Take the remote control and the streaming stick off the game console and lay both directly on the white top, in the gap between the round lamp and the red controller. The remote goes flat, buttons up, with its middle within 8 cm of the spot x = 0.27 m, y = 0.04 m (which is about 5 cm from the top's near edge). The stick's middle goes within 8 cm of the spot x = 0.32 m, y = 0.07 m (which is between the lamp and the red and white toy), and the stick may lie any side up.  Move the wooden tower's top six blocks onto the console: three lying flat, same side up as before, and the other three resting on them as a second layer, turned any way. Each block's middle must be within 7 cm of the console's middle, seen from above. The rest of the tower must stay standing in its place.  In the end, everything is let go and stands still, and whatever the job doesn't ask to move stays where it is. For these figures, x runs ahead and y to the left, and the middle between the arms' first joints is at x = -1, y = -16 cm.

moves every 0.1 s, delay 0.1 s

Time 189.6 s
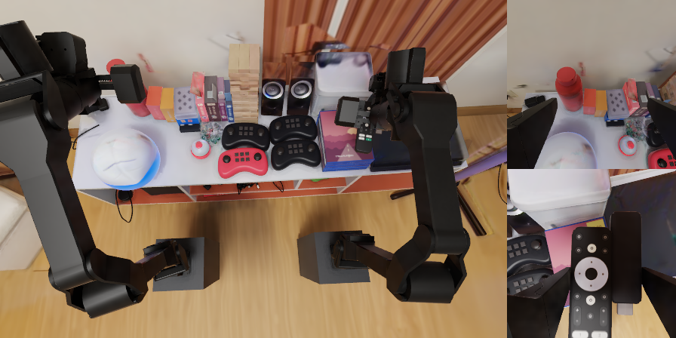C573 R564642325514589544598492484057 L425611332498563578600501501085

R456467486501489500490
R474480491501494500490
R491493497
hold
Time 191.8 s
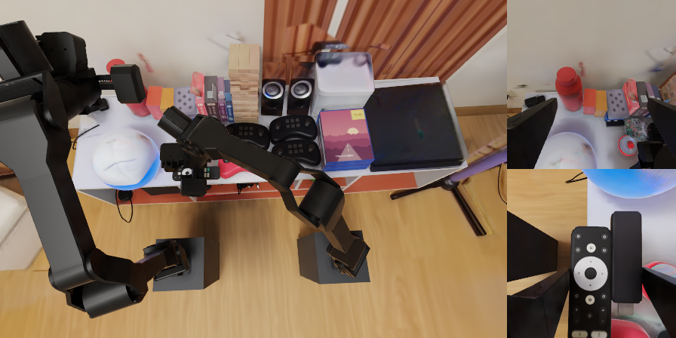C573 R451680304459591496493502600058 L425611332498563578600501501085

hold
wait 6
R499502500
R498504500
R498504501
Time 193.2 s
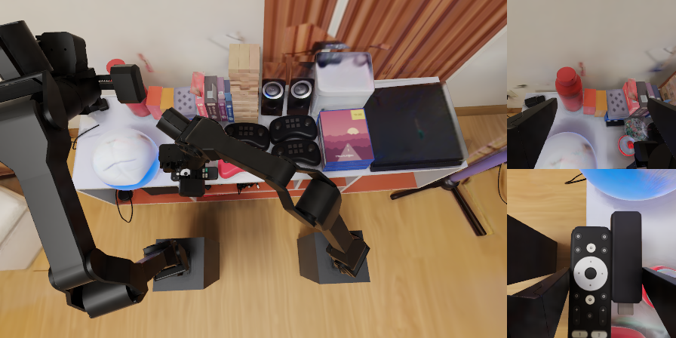C573 R450682305459591496494502600058 L425611332498563578600501501085

R497504501
R497504500
R498503501
R498504501
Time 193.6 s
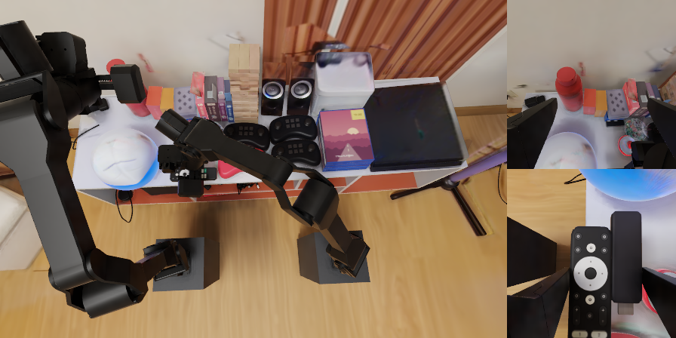C573 R449683305459591496494502600058 L425611332498563578600501501085

R498504500
R497504500
R498504500
R498504501
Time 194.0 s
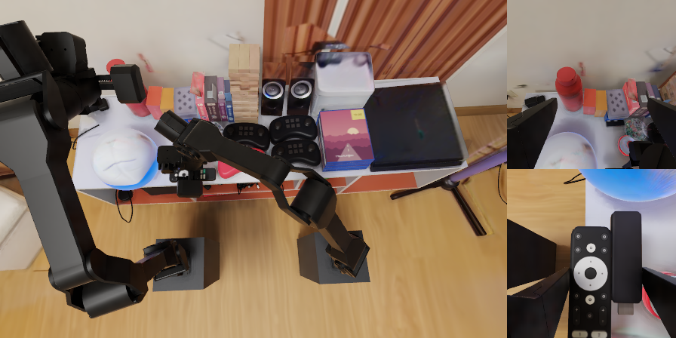C573 R448685305459591496494502600058 L425611332498563578600501501085

R498504501
R497504501
R498504501
R498503501
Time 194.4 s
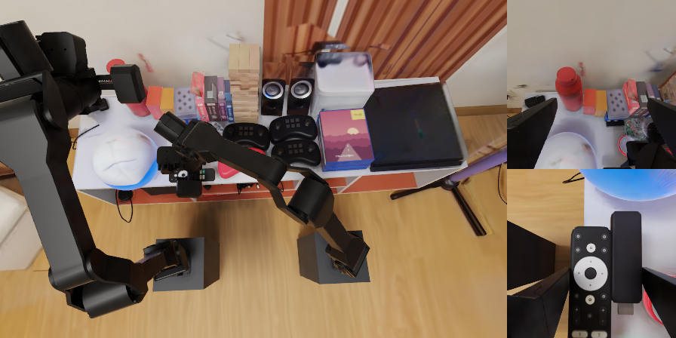C573 R447687305459591496494502600058 L425611332498563578600501501085

R498504501
R498504501
R498505500
R498504501
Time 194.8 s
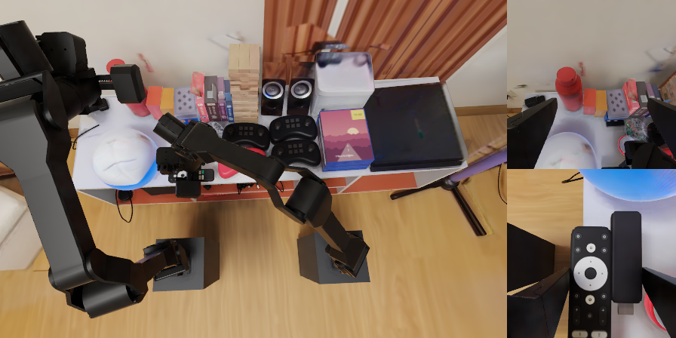C573 R446688305459591496494502600058 L425611332498563578600501501085

R498504501
R497504501500499500490
R497504501
R498504501
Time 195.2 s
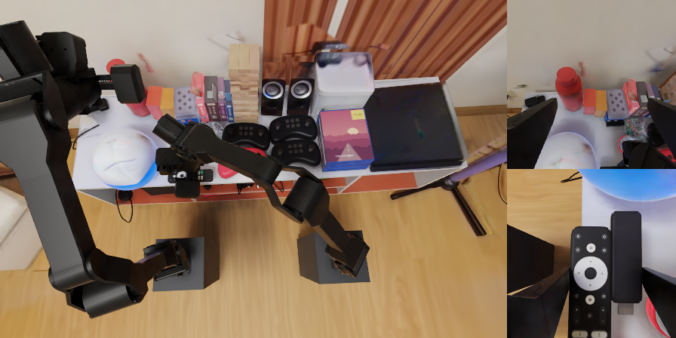C573 R445690306459591495493502600058 L425611332498563578600501501085

R497504500
R498504501
R498503501
R498504501
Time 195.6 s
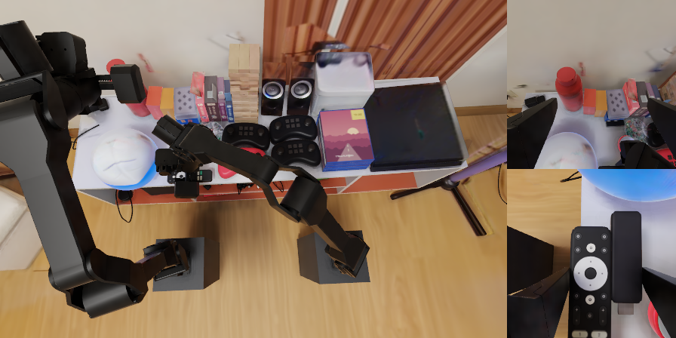C573 R444692306459591495493502600058 L425611333498563578600501501085

R497503501
R497504501
R497504501
R498504501
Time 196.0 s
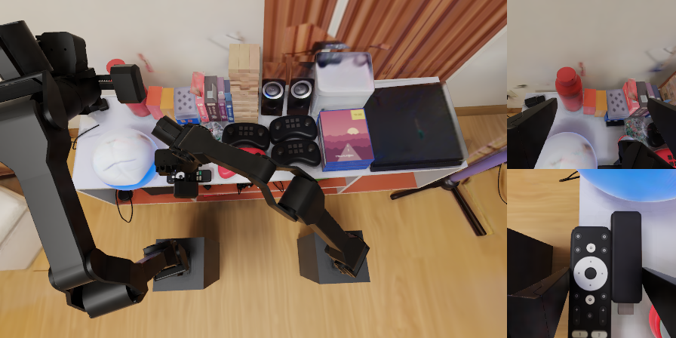C573 R443693306459591495493502600058 L425611333498563578600501501085

R498504500
R498504501
R497504502
R498505500
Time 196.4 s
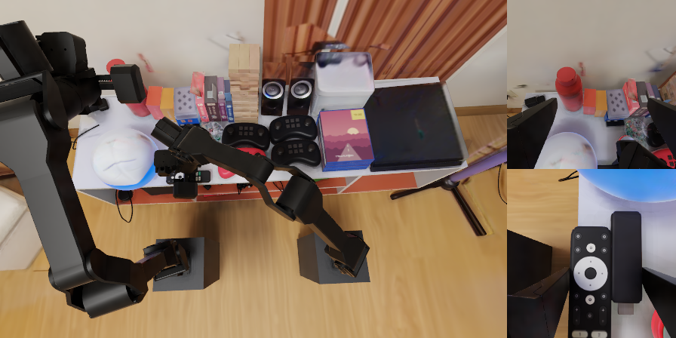C573 R442695306459591495493502600058 L425611333498563578600501501085

R500504500
R501504501
R500505500
R500505500
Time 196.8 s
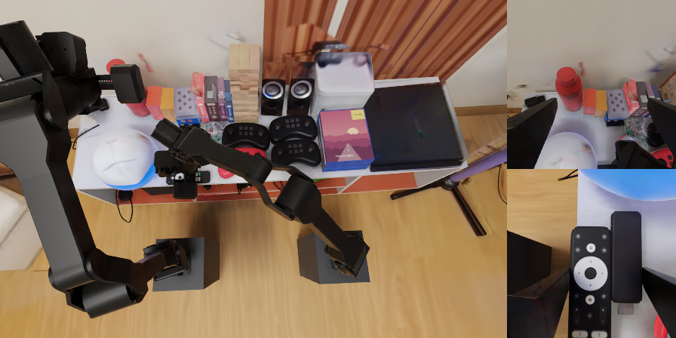C573 R442696306459591495493502600058 L425611333498563578600501501085

R501505500
R501505501
R500504501
R500505501
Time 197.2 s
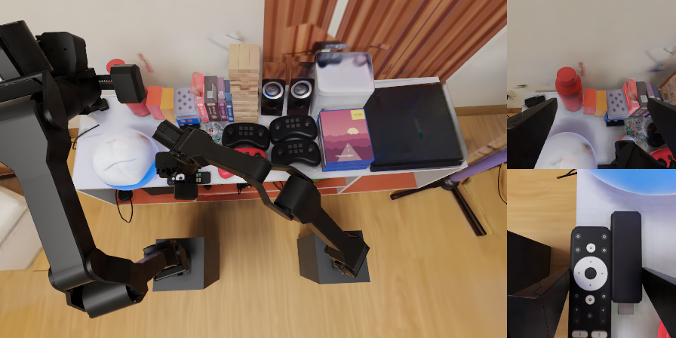C573 R442698306459591495493502600058 L425611333498563578600501501085

R500505501
R501504500500500500460
R502503500500500500460
R500500500500500500460
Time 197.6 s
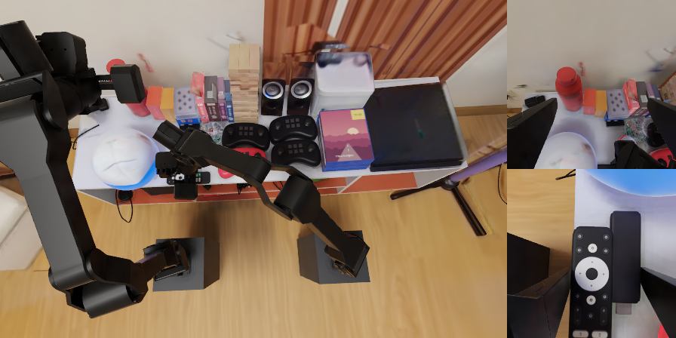C573 R441698306457590496493501600056 L425611332498563578600501501085

hold
hold
hold
hold
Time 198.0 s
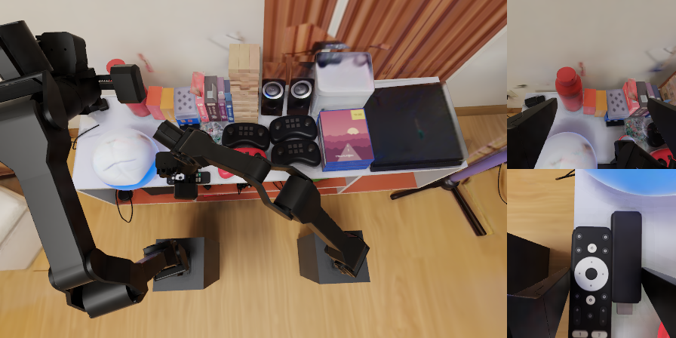C573 R441698306458590496493501600057 L425611332498563578600501501085

hold
R500500500500500500515
R500500500500500500515
R500499500500500500515
hold
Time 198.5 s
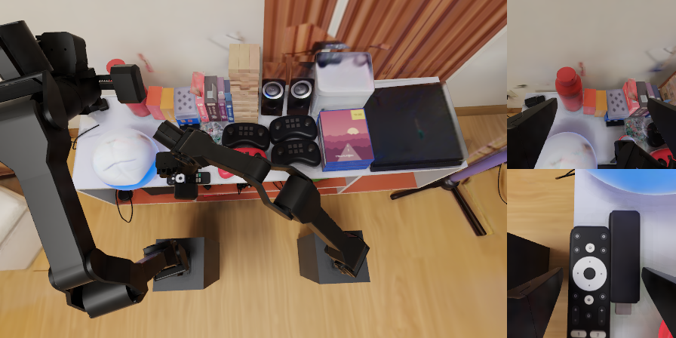C573 R442699306458591495493502600074 L425611333498563578600501501085

R503489500
R505478501
R511468505501508502500
R515462509502516503500
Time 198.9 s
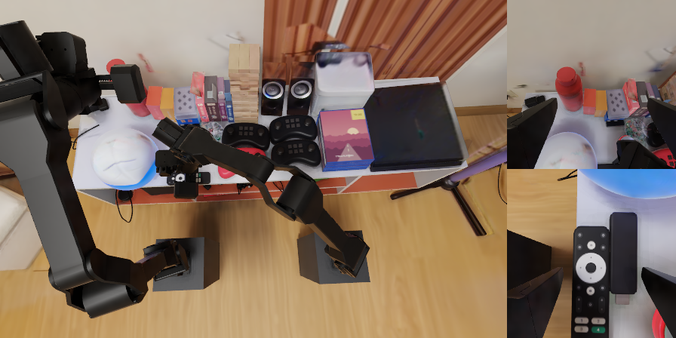C573 R444692307457590497495501600072 L425611333498563578600501501085

R518461513502520503500
R519462516503521502500
R520463516503520502500
R519463515502520503500
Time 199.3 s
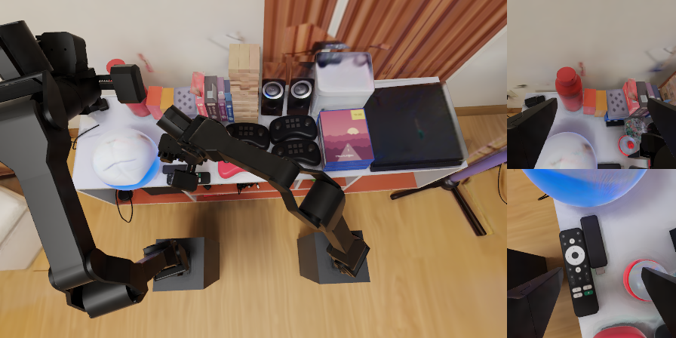C573 R451676313457589514524497597072 L425611333498563578600501501085

R520463516502520503500
R520462516503520502500
R520462516503520502500
R521462517503520503500
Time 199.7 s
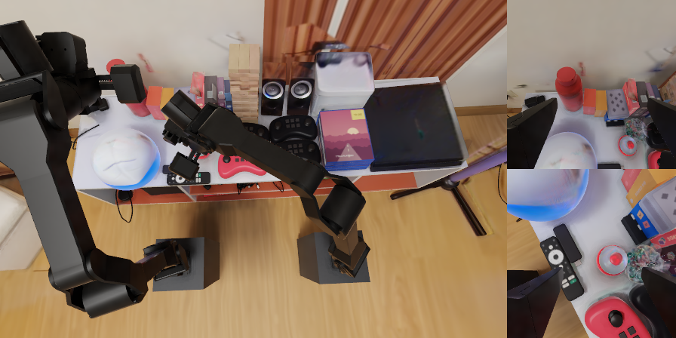C573 R459662319460587529550494586072 L425611333498563578600501501085

R520463516502520503500
R521463516502520502500
R521462515503521502500
R521462515503521503500
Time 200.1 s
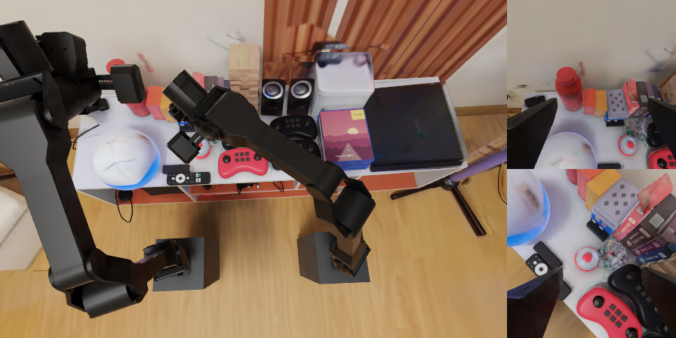C573 R467648325468585542572493569072 L425611333498563578600501501085

R520462515503520503500
R521463515502520503500
R512478509501512501500
R504492503500504501500
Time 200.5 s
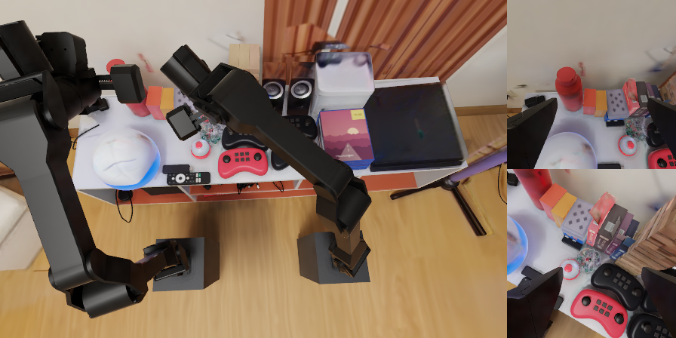C573 R474634331478582552588494547072 L425611333498563578600501501085

hold
hold
hold
hold
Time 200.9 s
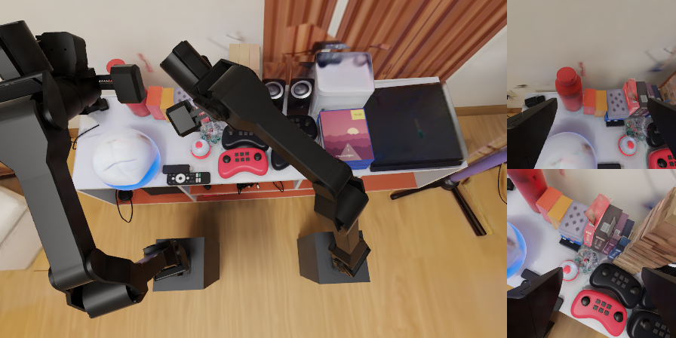C573 R473634331477583551587494549072 L425611333498563578600501501085

R509496520503508502500
R531486563510527508500
R556481593516541513500
R555482579515536512500
R529491536507518506500
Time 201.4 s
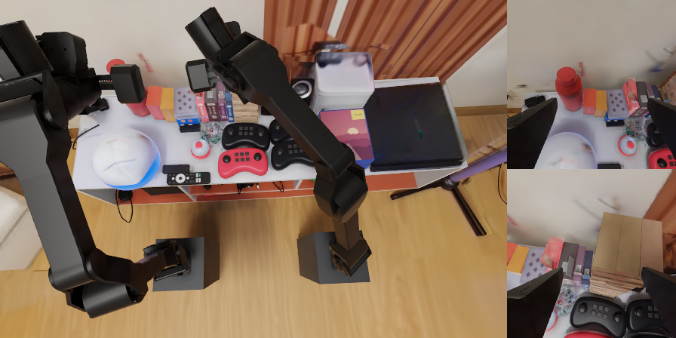C573 R492629360495570572600501506072 L425611333498563578600501501085

R505498507501504501500
R498500499
hold
hold
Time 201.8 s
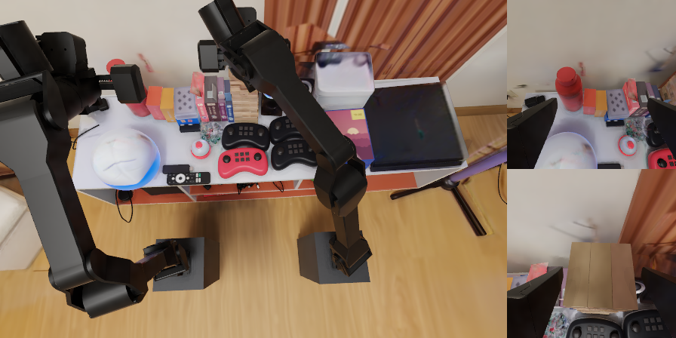C573 R492628361496569572600502503072 L425611333498563578600501501085

hold
hold
R500502500500500500514
R499504500500500500514
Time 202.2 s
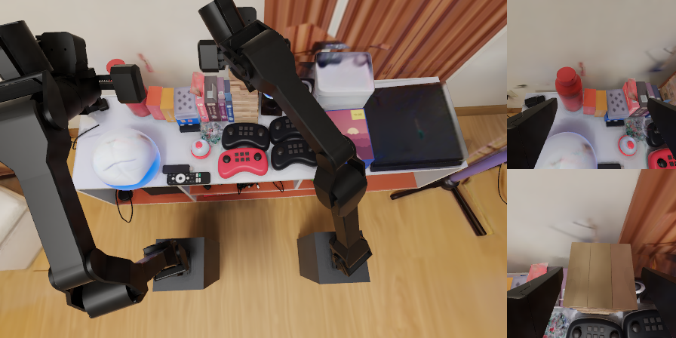C573 R492629361497569572600502503079 L425611333498563578600501501085

R499506500499500499507
R499504500
R500503501
R499505500
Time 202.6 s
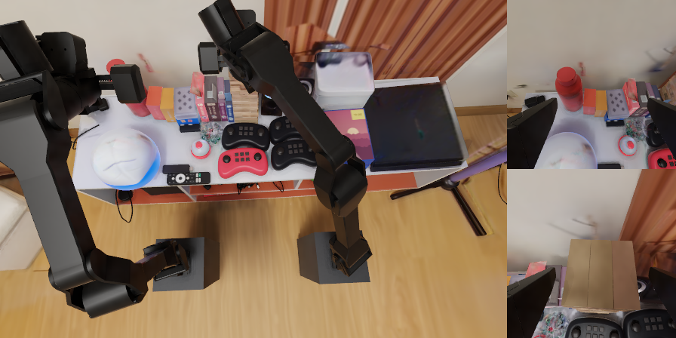C573 R492631361497570571600501503086 L425611333498563578600501501085

R499504501
R499504501499501499500
R500503501
R500504502
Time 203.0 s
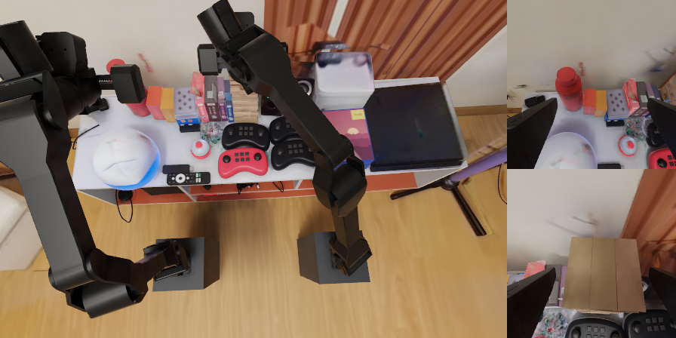C573 R492632361498571571600500503086 L425611333498563578600501501085

R500504502
R500503503
R500503502
R500504502
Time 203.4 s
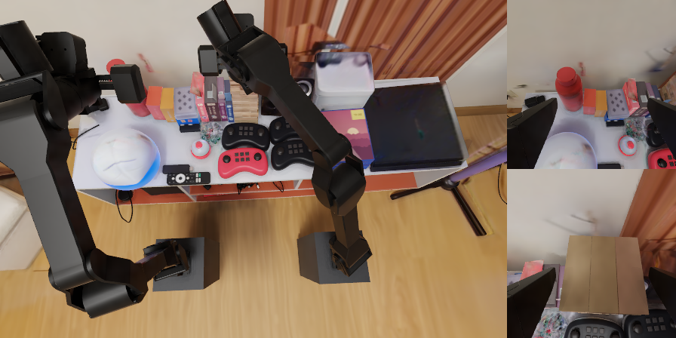C573 R491634362498571571600500502086 L425611333498563578600501501085

R500505503
R501503502
R501503502
R500501502
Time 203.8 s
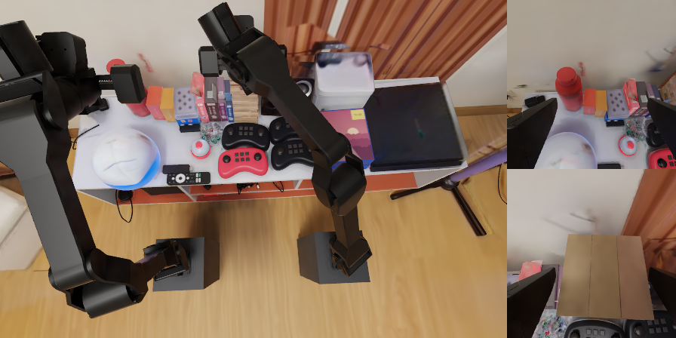C573 R492636363498571571600500502086 L425611333498563578600501501085

hold
hold
hold
hold
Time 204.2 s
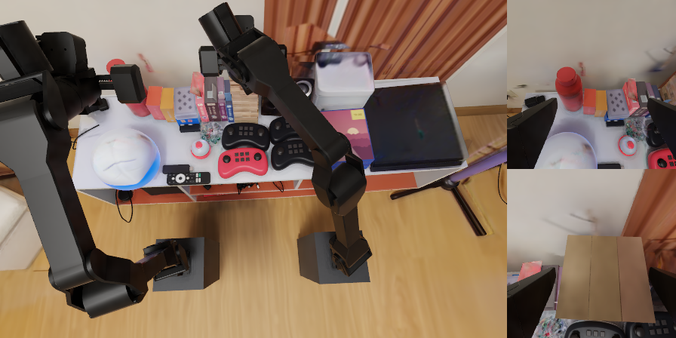C573 R492635363498571571600500502086 L425611333498563578600501501085

R500501500500500500460
R500500500500500500460
R500499500500500500460
R500498500500500500460
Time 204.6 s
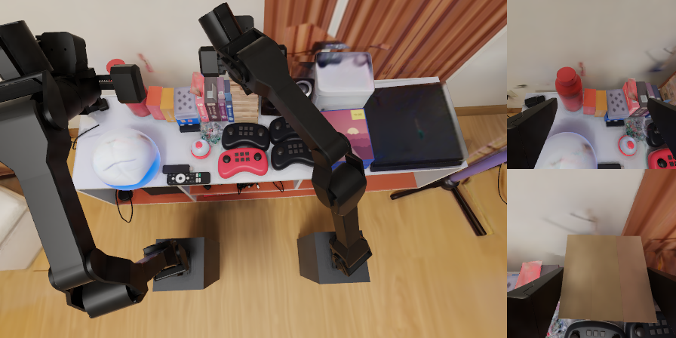C573 R491635363498571571600500503069 L425611333498563578600501501085

R501479496504498502460
R504458493507497503460
R514453492508497503490
R524456492507498503490
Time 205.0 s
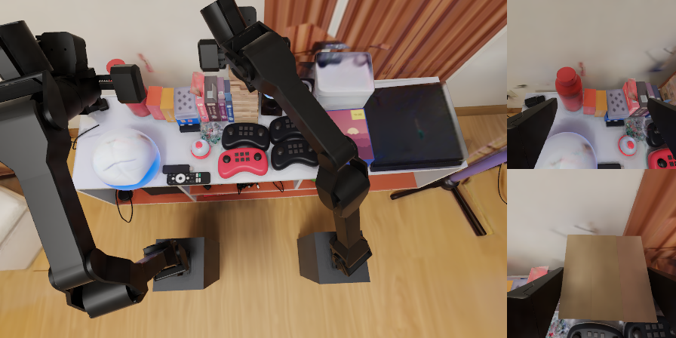C573 R493623361494565576600503506069 L425611333498563578600501501085

R535466492505498502490
R541469492505498502490
R544470492505498502490
R544470492505498502490
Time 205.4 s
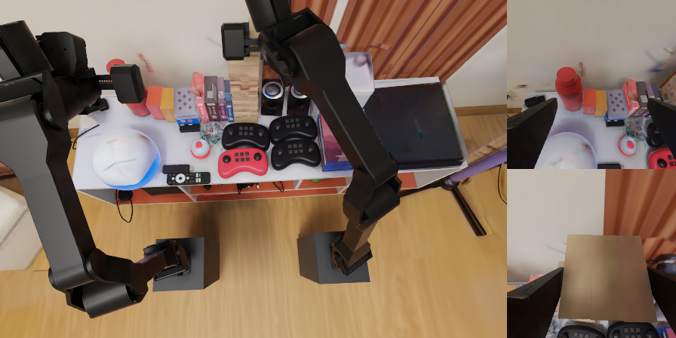C573 R509610359490559580599506509069 L425611333498563578600501501085

R544470492505498502490
R545469491505498502490
R527482495503499501490
R509494498
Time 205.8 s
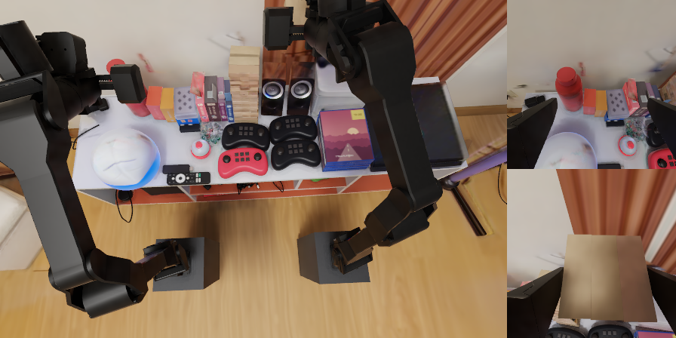C573 R525598355486554583599508512069 L425611333498563578600501501085

hold
hold
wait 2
R502502502
R510508508500502499490
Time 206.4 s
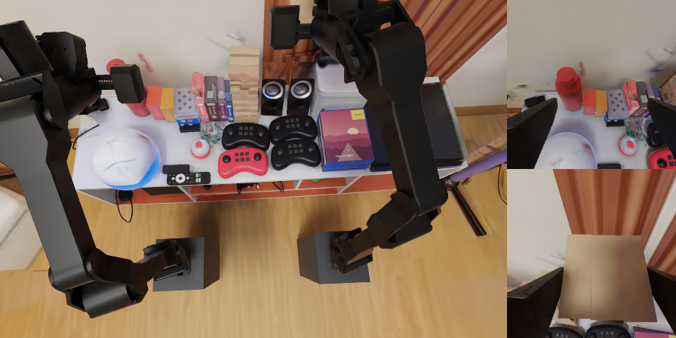C573 R525599356486554583599508512069 L425611333498563578600501501085

R521517517499505499490
R533525523499508498490
R545534527498510497490
R556541528497511497490
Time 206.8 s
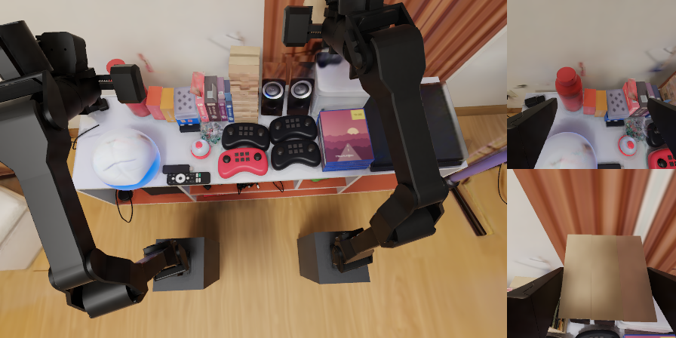C573 R537609364495556583600505502069 L425611333498563578600501501085

R567548525497513497490
R575554518497514497490
R581560510496515497490
R585561499496515497490
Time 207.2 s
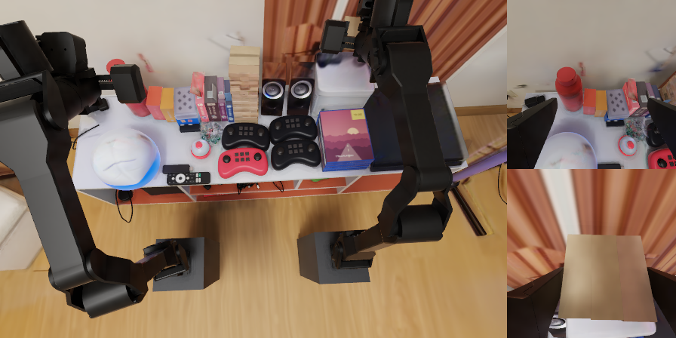C573 R567631371513560579598501482069 L425611333498563578600501501085

R584562488496515498490
R581561478496515498490
R575559469496514499490
R566555462496513499490
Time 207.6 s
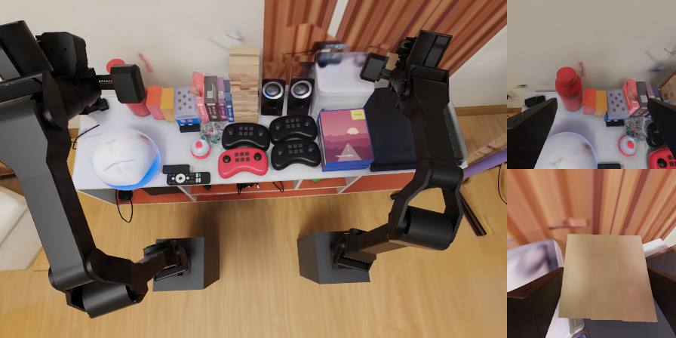C573 R599655362530564571593498462069 L425611333498563578600501501085

R555549460497512499490
R544541461498511499490
R533533465498509499490
R523524472498506500490
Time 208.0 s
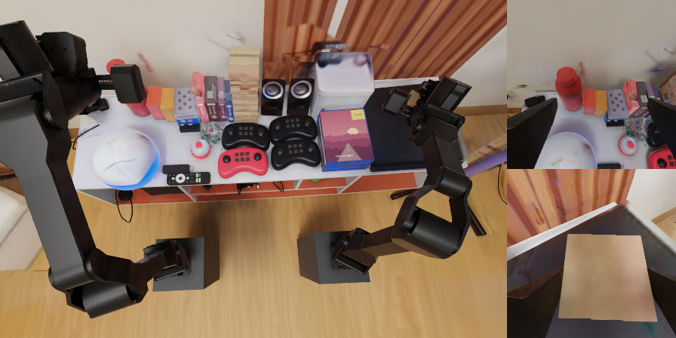C573 R618673346541566563586495449069 L425611333498563578600501501085

R513514484499503500490
R505505494
hold
hold
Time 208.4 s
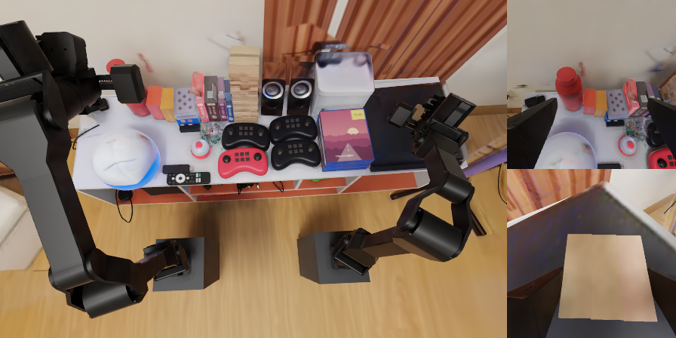C573 R621676342543567561584495446069 L425611333498563578600501501085

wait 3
R500501499
R500503500
R501504499
R500505500
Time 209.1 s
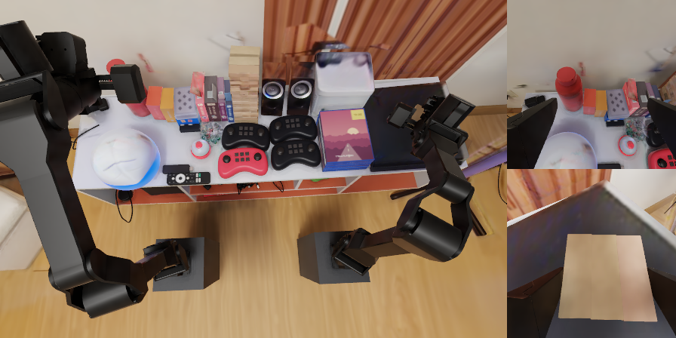C573 R621677342543566561584495447069 L425611333498563578600501501085

R500506500
R500505500
R500505500
R500505500
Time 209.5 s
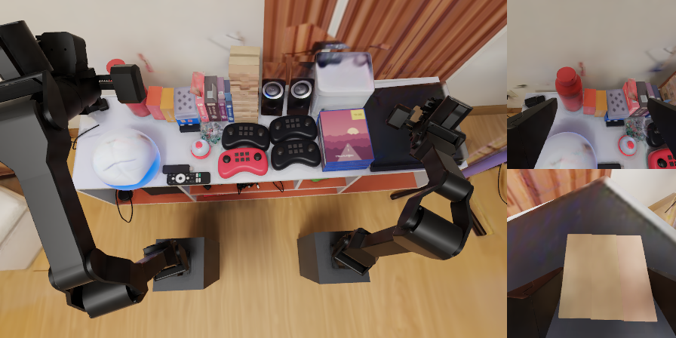C573 R621678342543566561584495447068 L425611333498563578600501501085

R500506499
R500505500
R500506500
R499506500
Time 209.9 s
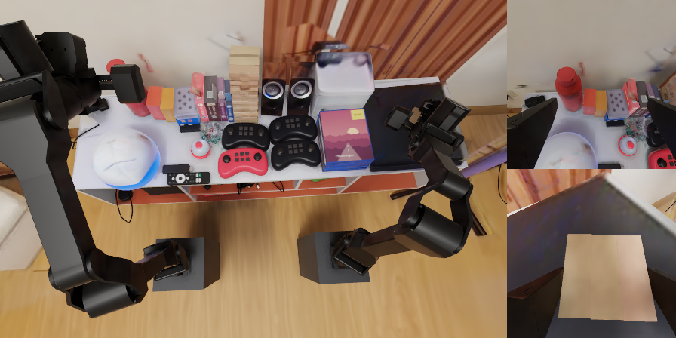C573 R621680342543566561584495447068 L425611333498563578600501501085

R500505500
R501505500
R500505500
R499505500
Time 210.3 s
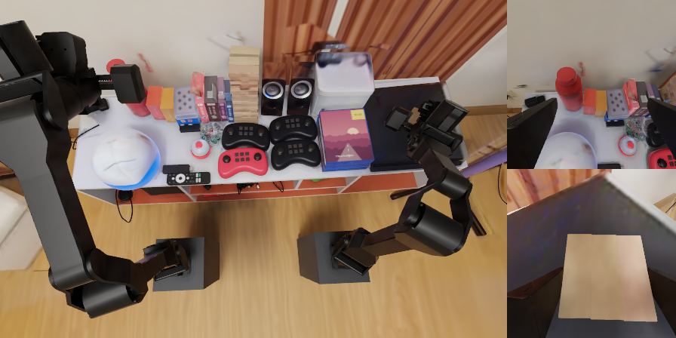C573 R621681342544565562584495447068 L425611333498563578600501501085

R500500500500500500490
hold
hold
hold
R500501500500500500518
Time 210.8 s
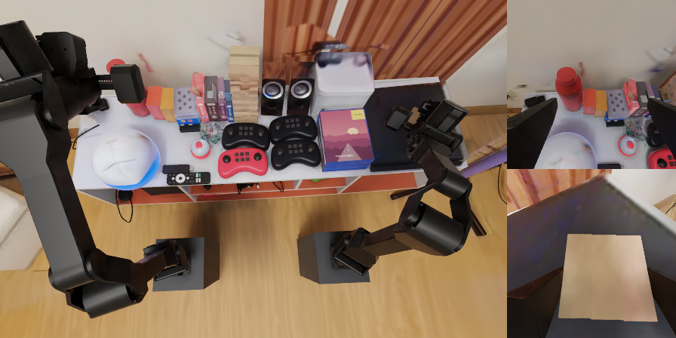C573 R621681342544565562584495447068 L425611333498563578600501501085

R500501500500500500518
R500501500500500500518
hold
R497489497
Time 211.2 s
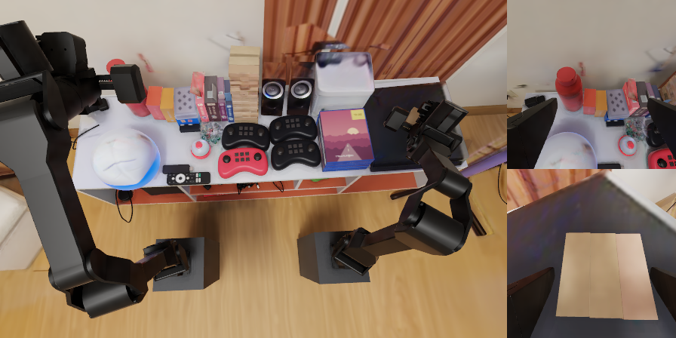C573 R621681342543565562584495447086 L425611333498563578600501501085

R494479494
R482467495499499501500
R470461498497498501500
R460461502497497501500
